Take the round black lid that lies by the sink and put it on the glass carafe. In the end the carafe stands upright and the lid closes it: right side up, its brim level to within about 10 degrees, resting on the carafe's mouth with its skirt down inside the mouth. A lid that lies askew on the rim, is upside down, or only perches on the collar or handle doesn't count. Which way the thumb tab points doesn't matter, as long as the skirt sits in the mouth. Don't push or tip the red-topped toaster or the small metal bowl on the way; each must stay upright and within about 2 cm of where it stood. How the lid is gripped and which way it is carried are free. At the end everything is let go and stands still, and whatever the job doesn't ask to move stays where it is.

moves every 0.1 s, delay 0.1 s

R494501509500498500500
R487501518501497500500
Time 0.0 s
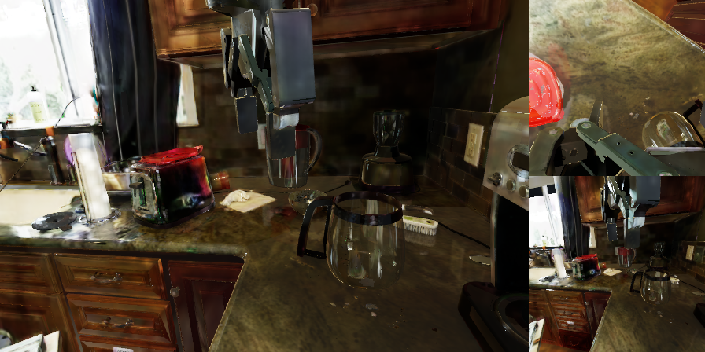C516 R498514317500599514465487593088e379448289

R474503536502492499500
R462503551503489498500
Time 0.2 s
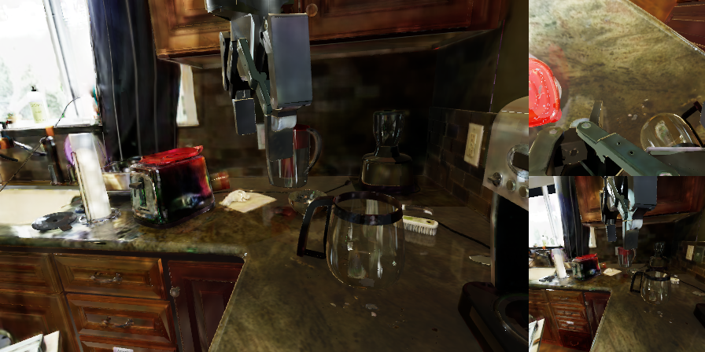C516 R496515320499599513463488592088e378448289

R449504564505484497500
R440504570506482497500
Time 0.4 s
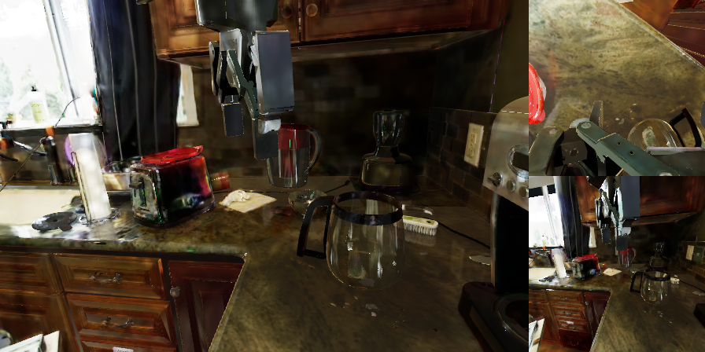C516 R492516326498599513458487590088e376448288

R435506571508479496500
R434508571509477495500
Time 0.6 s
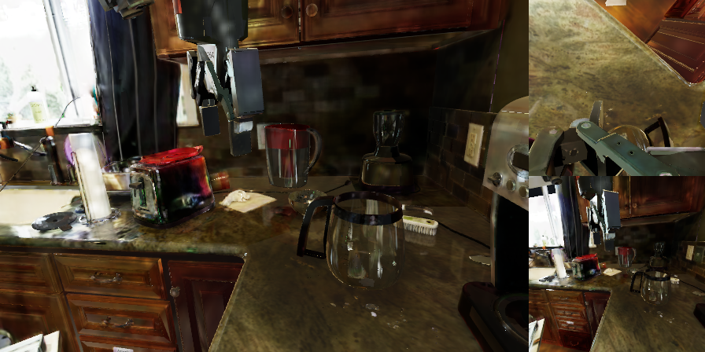C516 R483517337497599514449486585088e373450286

R433510568509474495500
R433512566510472494500
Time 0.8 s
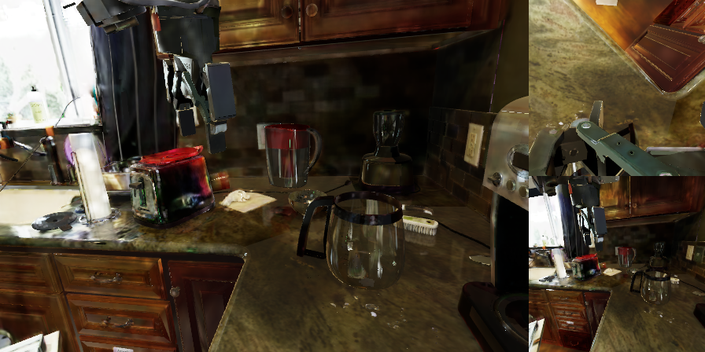C516 R474518348496599517439484578088e369452282

R432513564510470495500
R431515563511469495500
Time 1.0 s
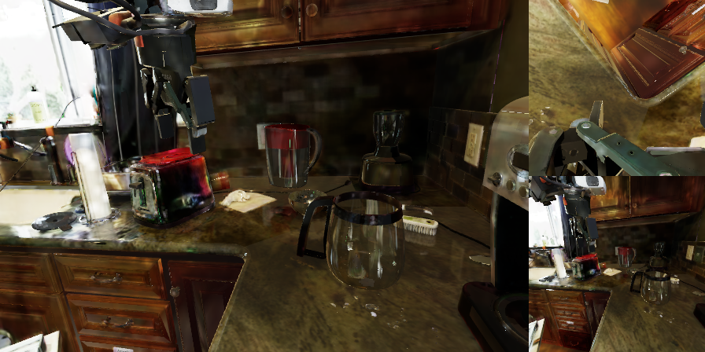C516 R464520358495598519429483568088e367454278

R430516561511467495500
R429517559511467495500
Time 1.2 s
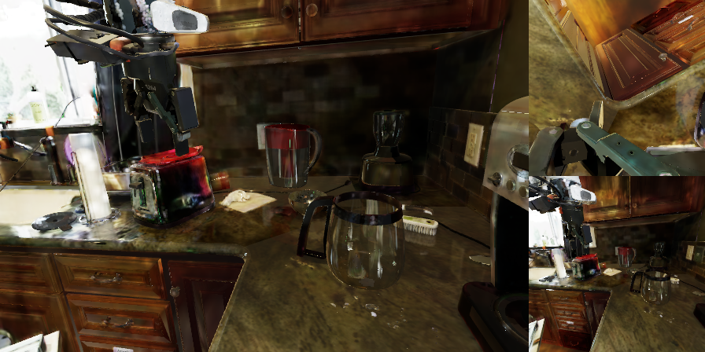C516 R453522367493597522419482555088e366455275

R428518556511466495500
R427519554511465495500
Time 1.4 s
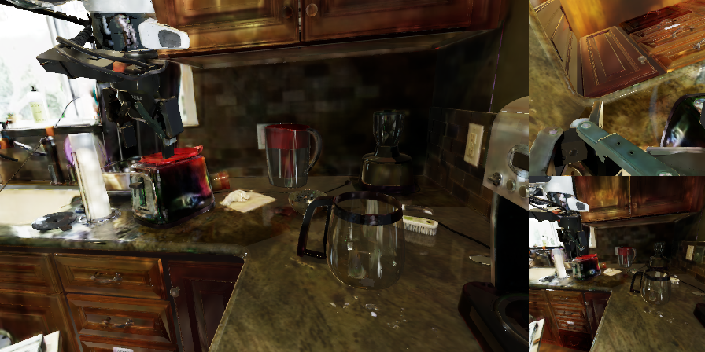C516 R443525376491597524410481540088e368456271

R426520552511465495500
R425521550511465496500
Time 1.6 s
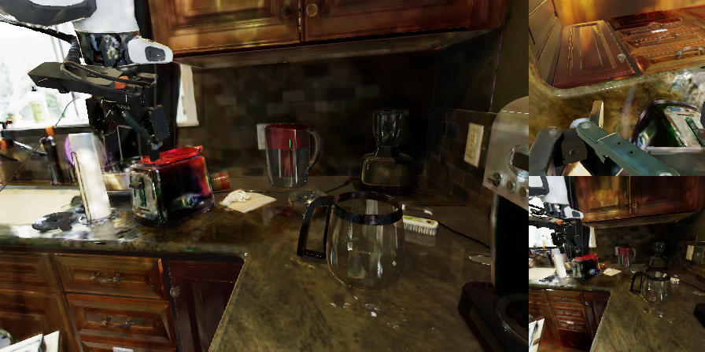C516 R432528384488596526404482523088e370456268

R423523548510465496500
R423524547510465497500
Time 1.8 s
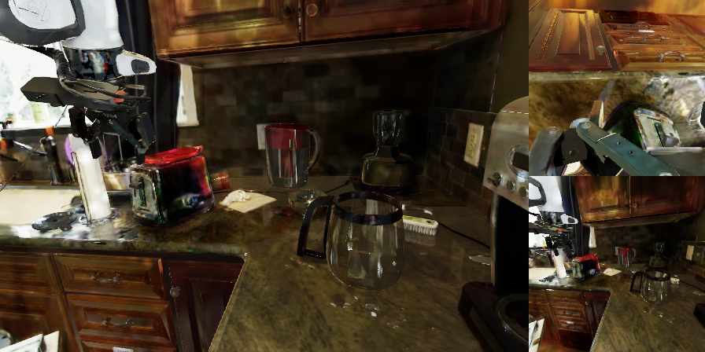C516 R420531391485595528401484504088e373456267

R423527546509466497500
R422529546509467497500
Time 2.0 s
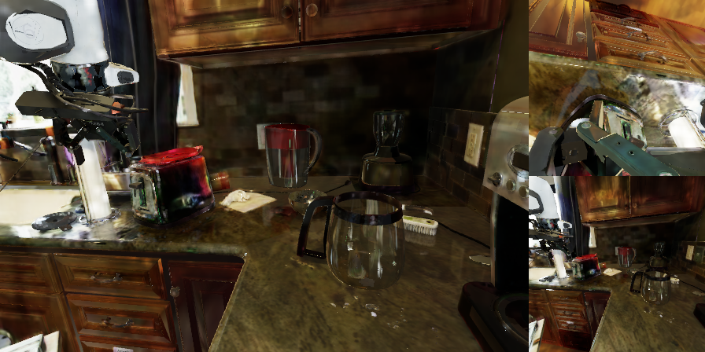C516 R408534397482594529402486486088e377455267

R422531544508468497500
R421532543508468498500
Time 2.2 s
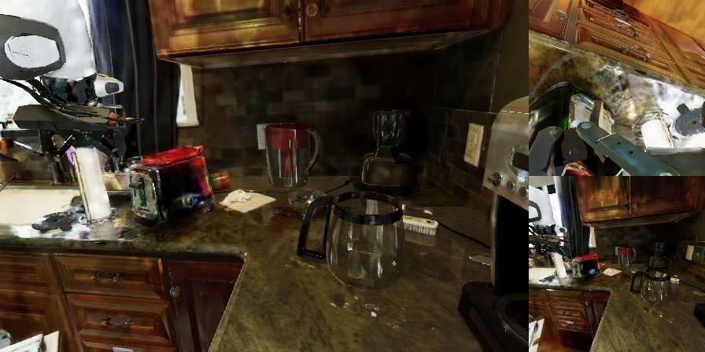C516 R396538403479593530405488470088e382453270

R420534541507470498500
R420534541507471499500
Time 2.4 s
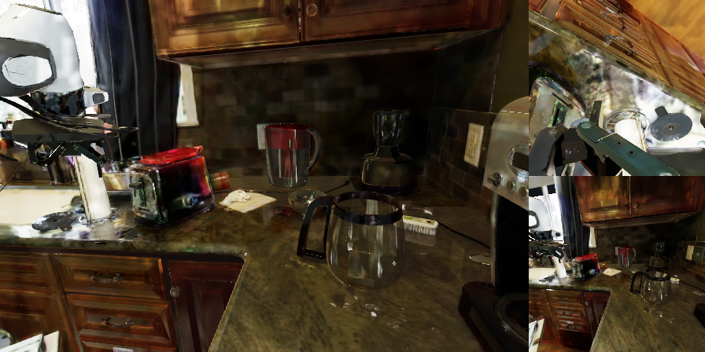C516 R384543408476593529411491455088e386450275

R419534542507473499500
R419535544506474499500
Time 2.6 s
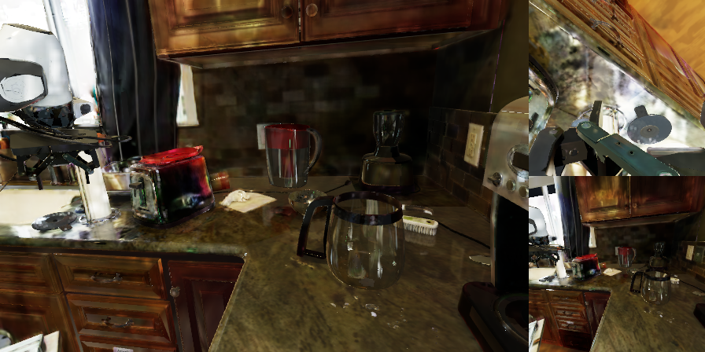C516 R373548412474592528418494442088e388448282

R419536546505477499500
R419538548505479500500
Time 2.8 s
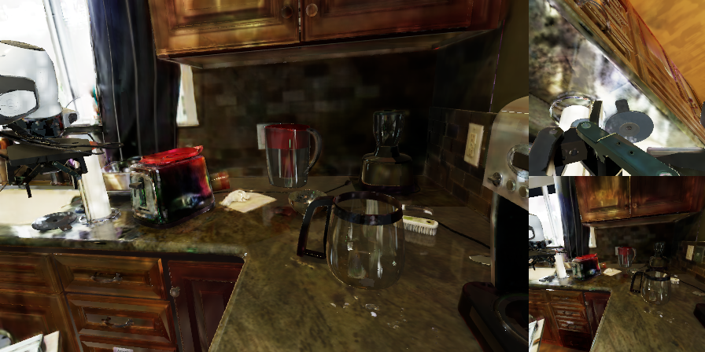C516 R361553416472592527426497432088e390446292

R427536550504485501500
R435534550503490502500
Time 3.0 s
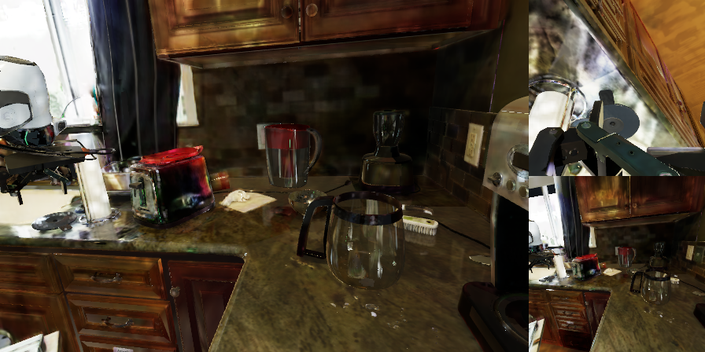C516 R350558421470592526434499425088e389445303

R452527544502494502500
R465520539502497501500
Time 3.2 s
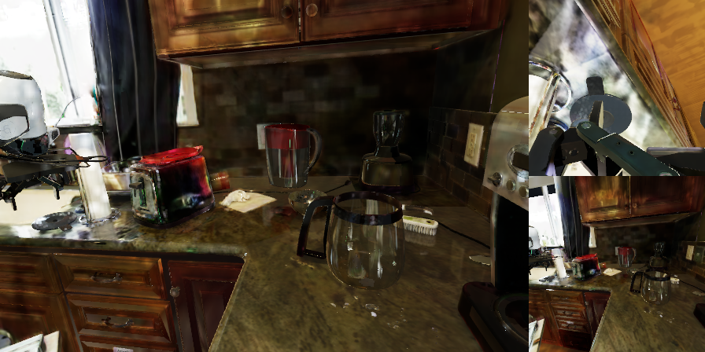C516 R340564426468591525437499422088e389446314

R480510529
R488503520
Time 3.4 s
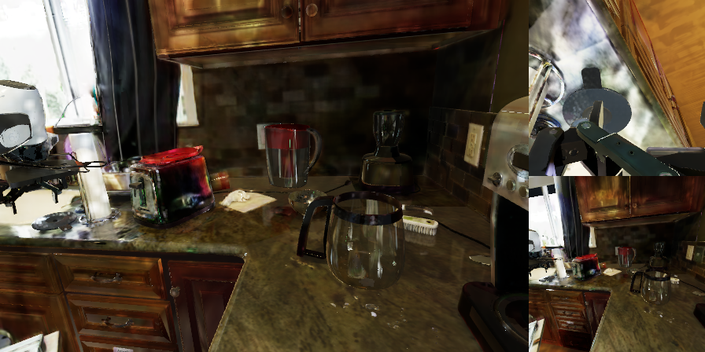C516 R336567431467591524439499421088e388448322

R493498513
R495495508
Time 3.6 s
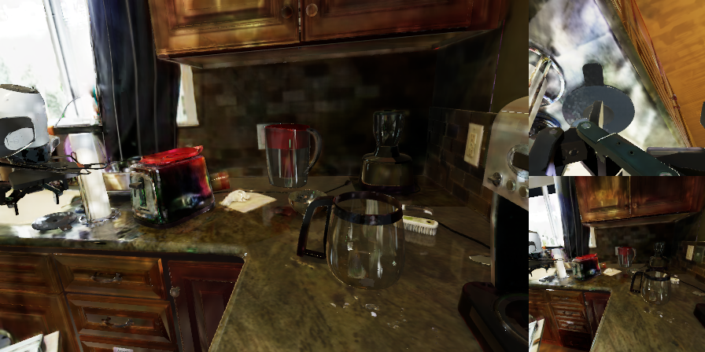C516 R335569433466591524439498420088e388448325

R496495507
R496496506
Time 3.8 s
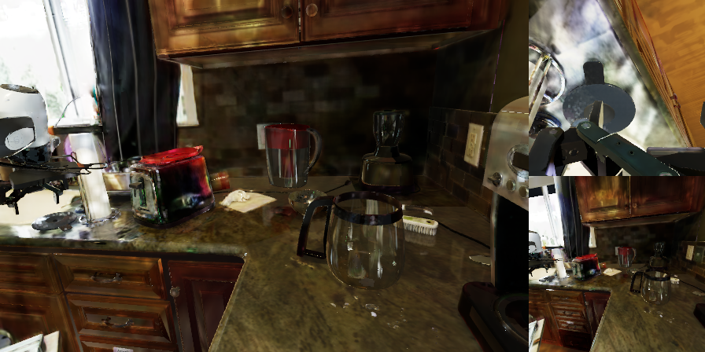C516 R334568433466591524439499421088e388449325

R497497505
R498499503
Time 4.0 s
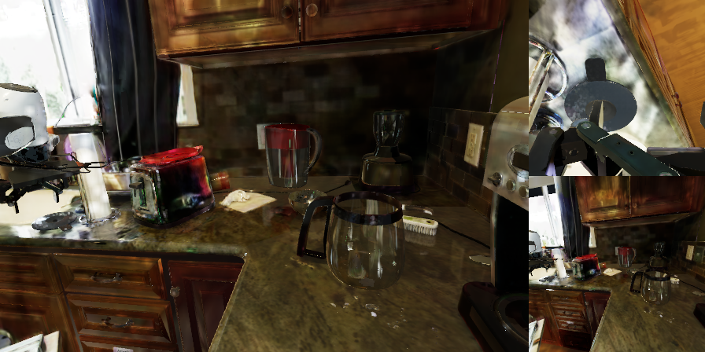C516 R334567434467591525439499421088e388449325

hold
hold
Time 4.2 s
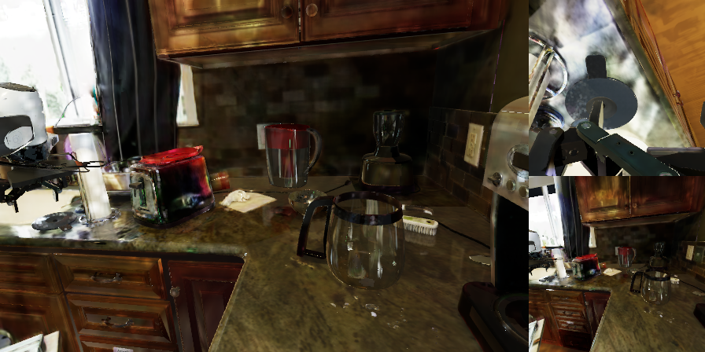C516 R333567435467591526439500421088e388449325

hold
hold
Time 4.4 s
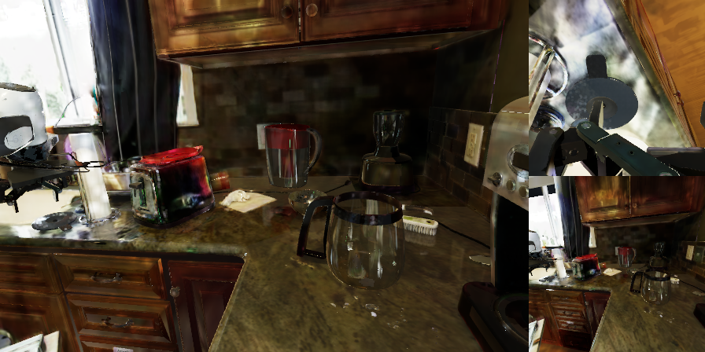C516 R333567435467591526439500421088e388449325

hold
hold
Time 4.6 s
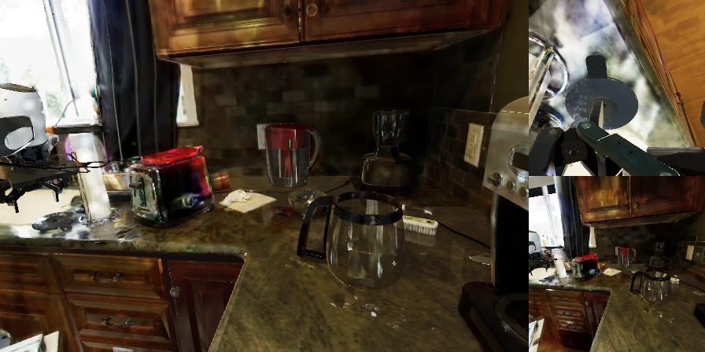C516 R333567435467591526439500421088e388449326

hold
R503507506500502500467
R505515512500505500467
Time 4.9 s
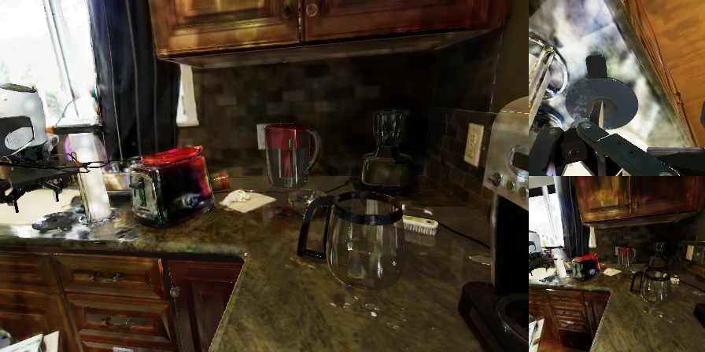C516 R333568435467591526439500421087e388449326

R508529522501511501469
R510541530501516502479
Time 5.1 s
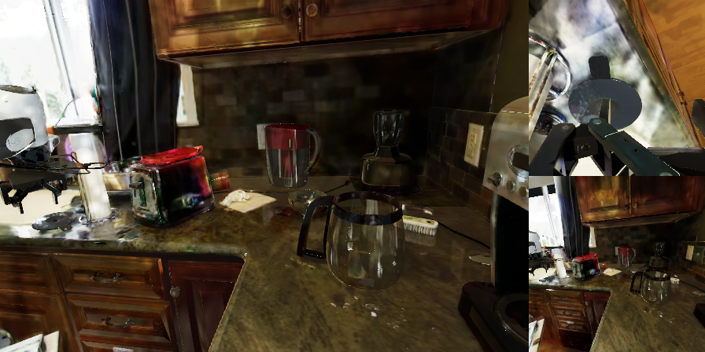C516 R334569436468591527436501423071e388449328

R509547533501516502489
R505549532501513502500
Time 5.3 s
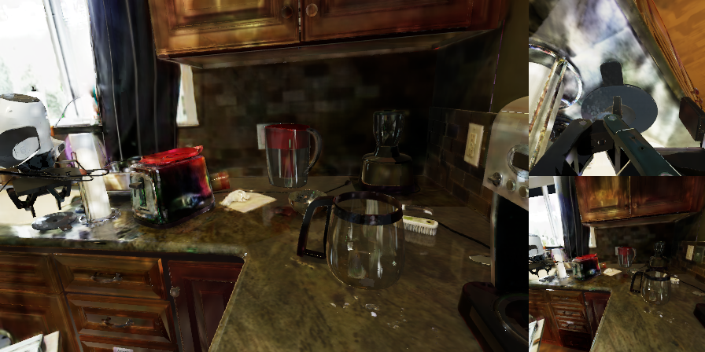C516 R336574440469590531430501428056e388451333

R501540527500508502500
R499530521500505501500
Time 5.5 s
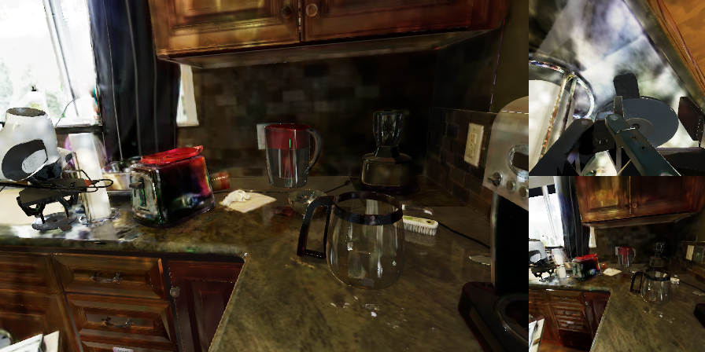C516 R337581444471590533426501433054e387455340

R499516515
R499506509
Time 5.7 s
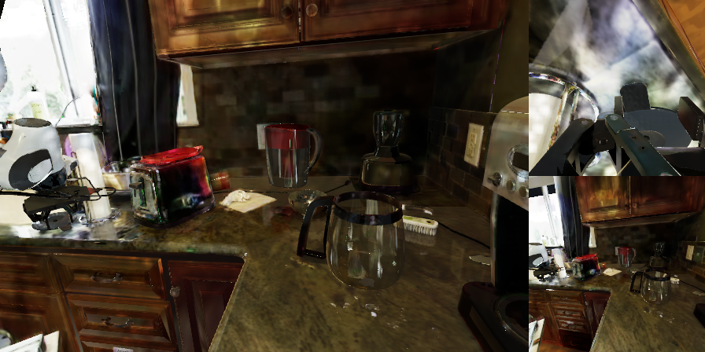C516 R337586447471590534424500435054e387458345

R499499505
R500497502
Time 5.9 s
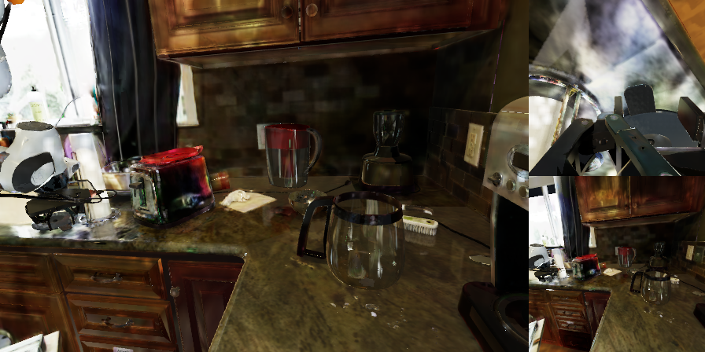C516 R336588448471590534424500435054e386459347

R502497501
R503498500
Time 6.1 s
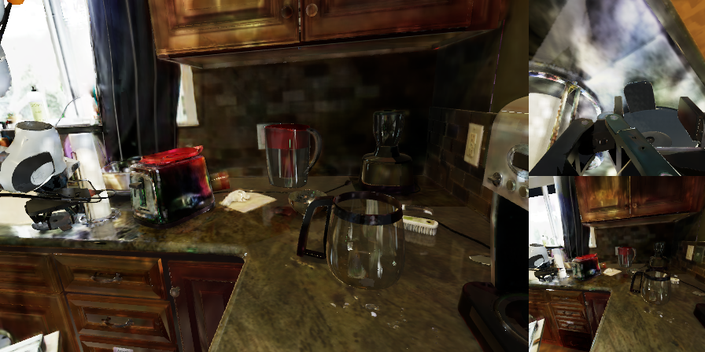C516 R336587449471589534424500435054e386459347

R503499500
R502499499
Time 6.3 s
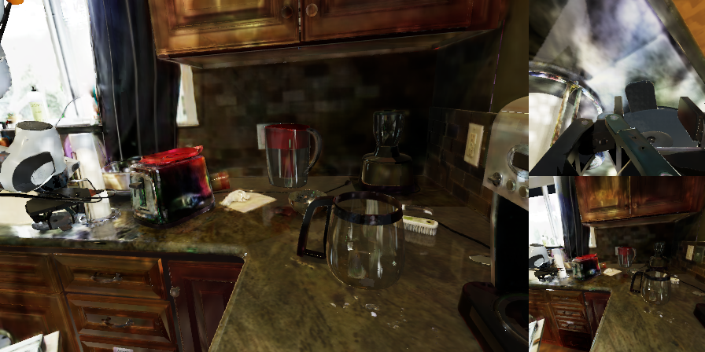C516 R336587449471589534424500435054e386459347

R501499499
R500498499
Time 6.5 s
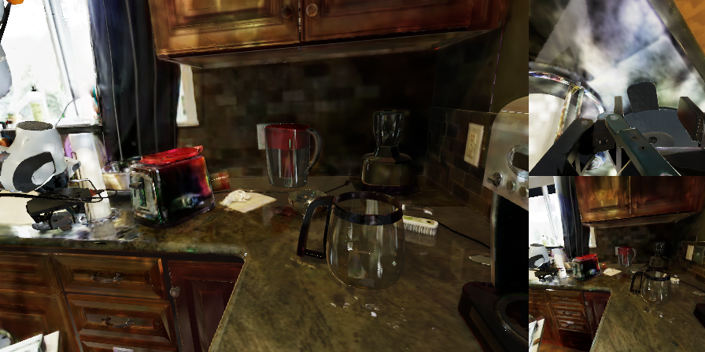C516 R336587449471589534424500436054e386459347

R500498499
R500498499
R501498498
R501499498
R501499498
R501499498
R501500498
R501500498
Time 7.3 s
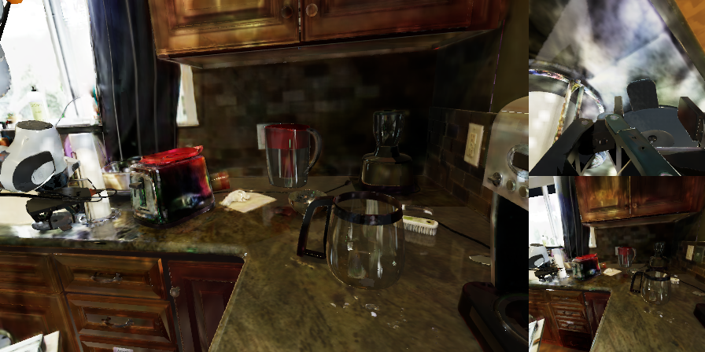C516 R336587449471589535424500436055e386459347

R501501498
R501501498
R499504499
R497508501
R495511503
R493514505
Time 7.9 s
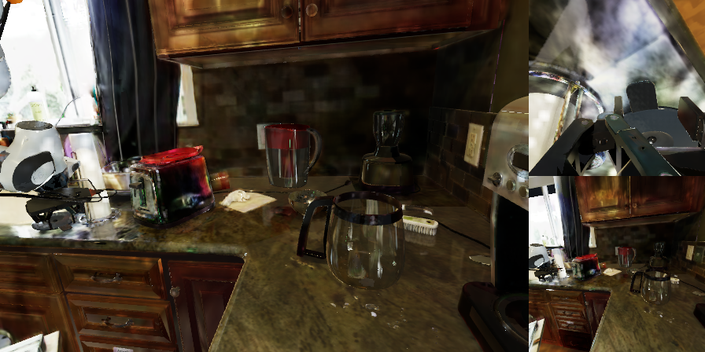C516 R336587449471589534424500436055e386459347

R492515506
R492515508
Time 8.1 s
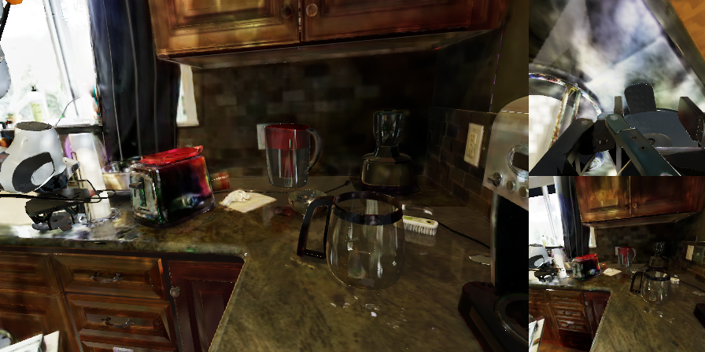C516 R336588448471590534424500435055e386459347

R493512509
R493509510501500500500
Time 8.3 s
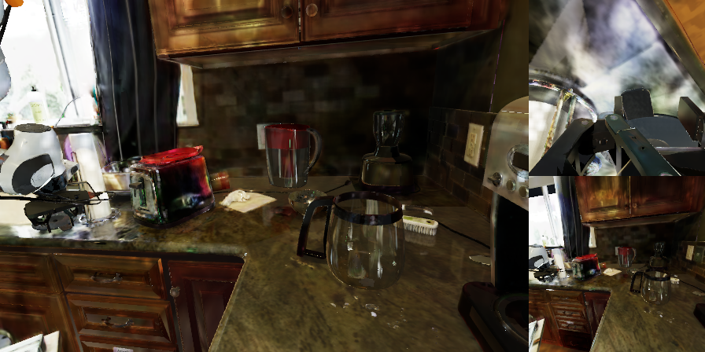C516 R335590448472590533424500435055e385459348

R491508507500499499500
R489507504498499498500
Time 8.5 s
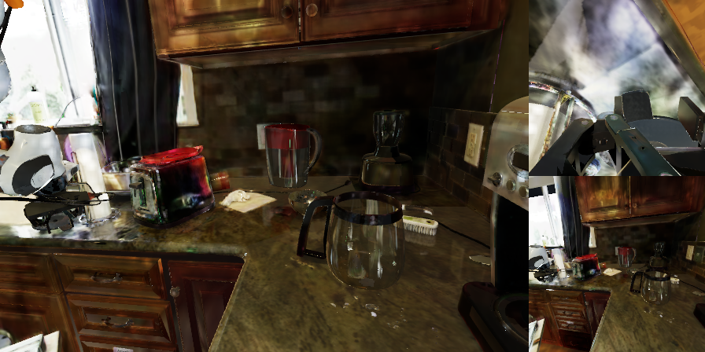C516 R335590448472590533424500435055e385460348

R487507501497498497500
R486506498495498497500
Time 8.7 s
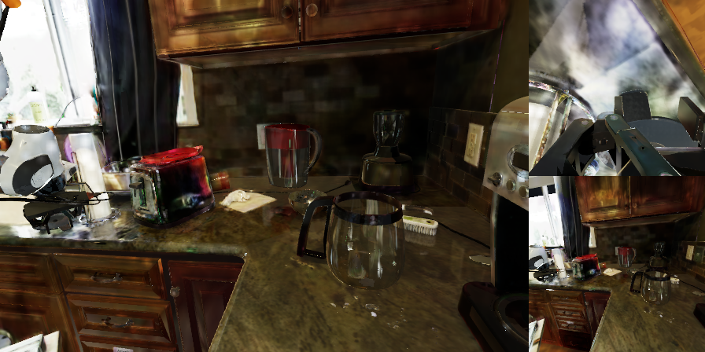C516 R334590447473591532424500435055e384460348

R488505499496498497500
R491503500496499498500
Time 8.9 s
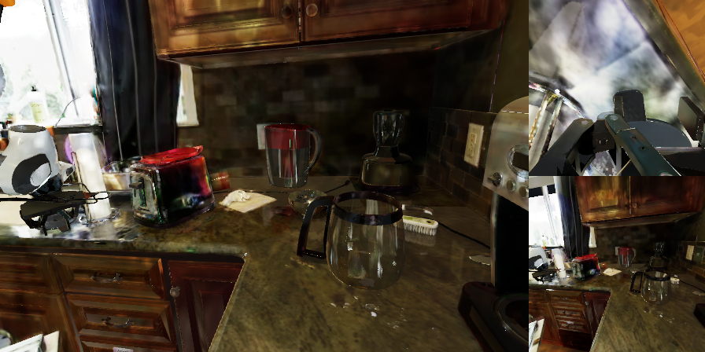C516 R333591447474592530425500434055e382460348

R494503501
R496503502
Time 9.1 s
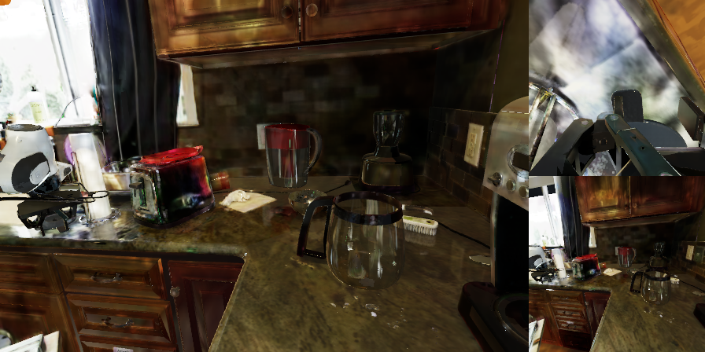C516 R331591446475593528425500434055e381460347

R497503502
R497503502
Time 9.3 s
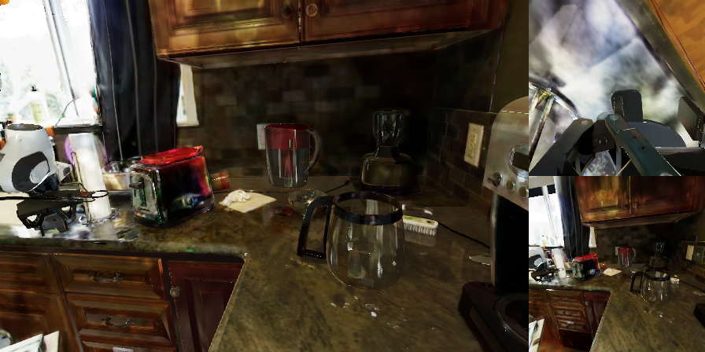C516 R331591446475593528425500434055e381460347

R497503502
R497503502
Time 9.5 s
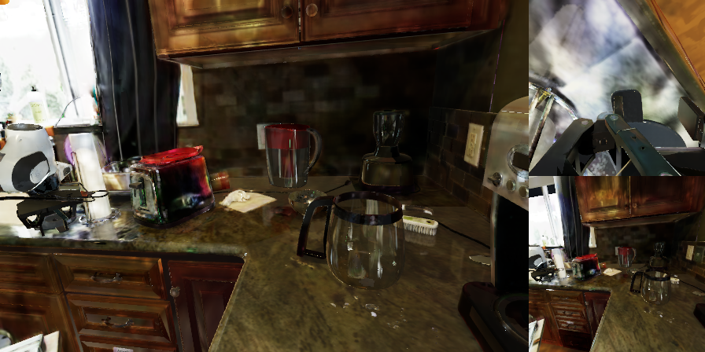C516 R331591446475593528425500434055e381460347

R497503502
R497503502
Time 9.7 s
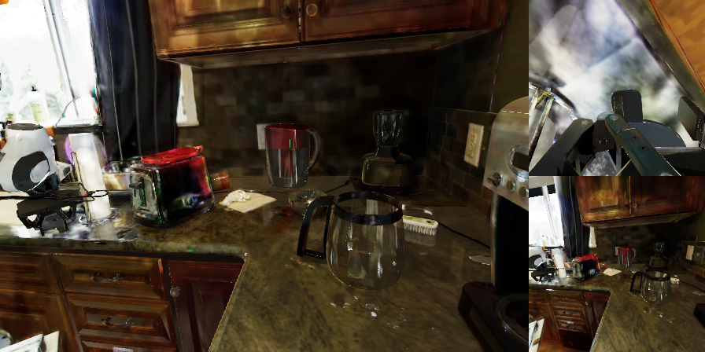C516 R331591446475593527425500434055e381460347

R498503503
R499503503
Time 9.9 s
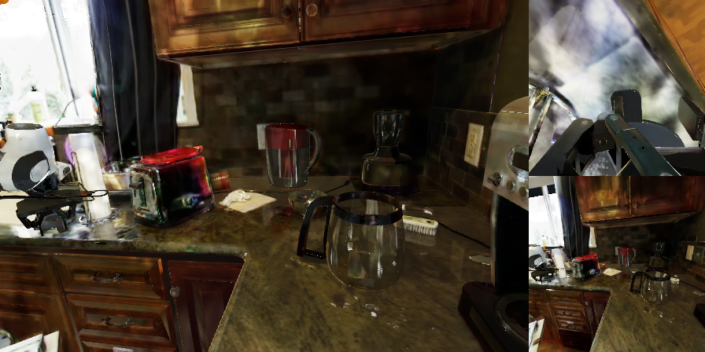C516 R331591446475593527425499433055e381460347

R499503503
R500503502
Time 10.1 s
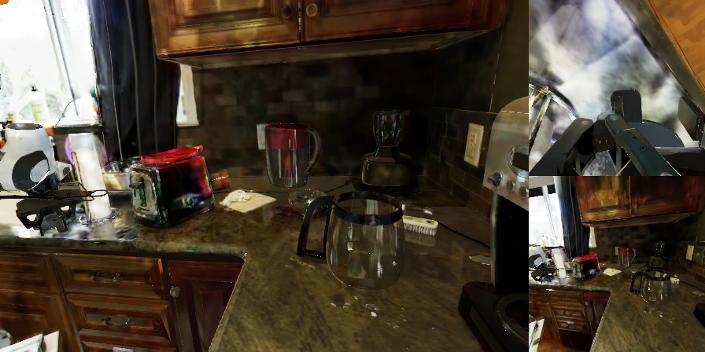C516 R331591446475593527425499433055e381460347

R500503501
R501503500
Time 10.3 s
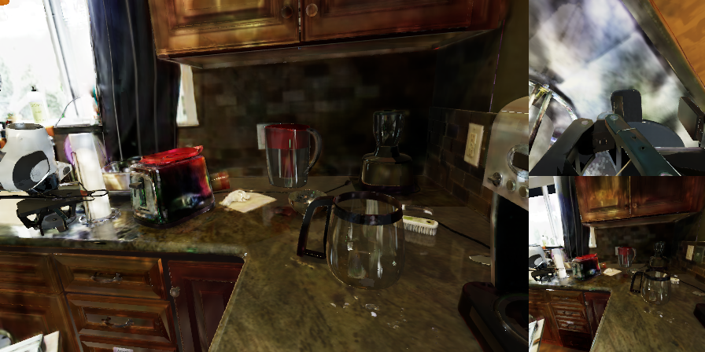C516 R331591447475593527425499433055e380460348

R501503499
R501503499
R501503499
R501503499
R501503499
R501503499
R501503499
R501499499
R501495500
R503493503500499500500
R504491506500498500500
R506492509500497500500
R507493511500496500500
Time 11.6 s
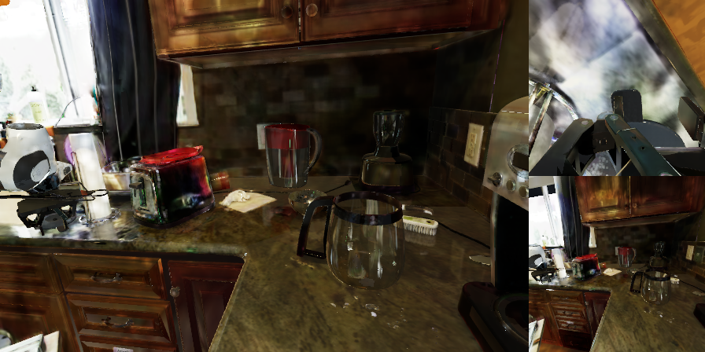C516 R331591447475593527425499433055e381460348

R505495510501496500500
R503497508501496500500
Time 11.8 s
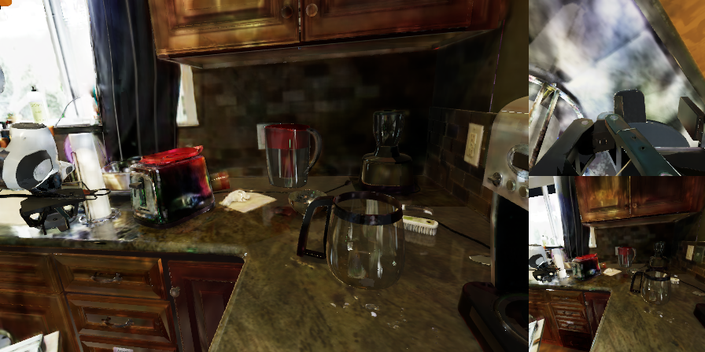C516 R332591448475593527426500433055e381461349

R500499505501497500500
R499501503
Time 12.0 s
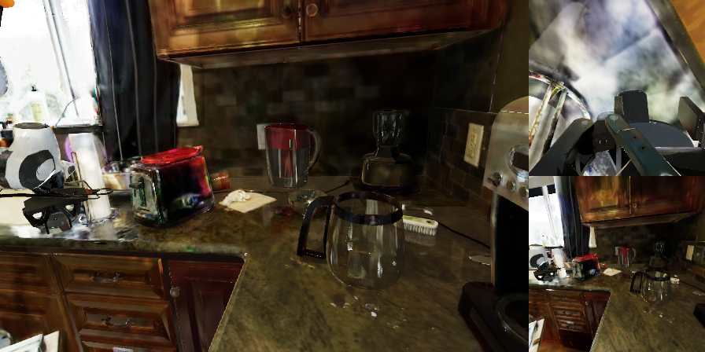C516 R333591449475593527426500433055e381461349

R499501502
R499502501
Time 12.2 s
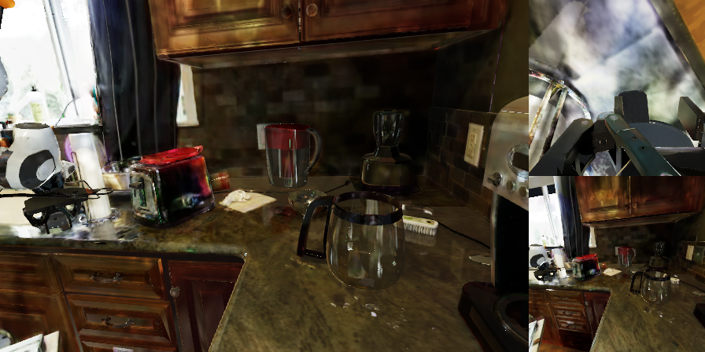C516 R332591450475593527426500432055e381461349

R499502501
R499502501
R499502501
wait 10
R499501499
R498501497
R496502493
R495502488
R494502485
R493502482
R495498480
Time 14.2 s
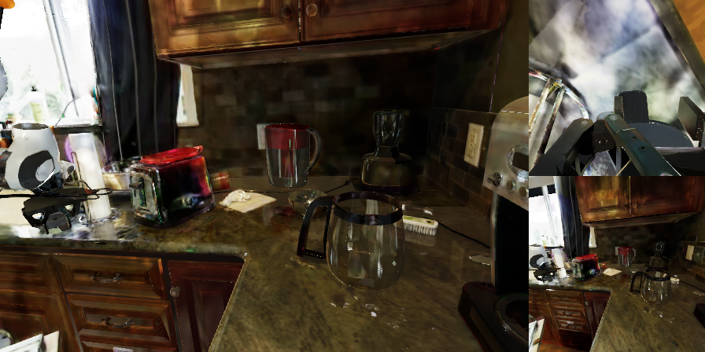C516 R332591449475593528426500432055e381461349

R498494479
R500490479
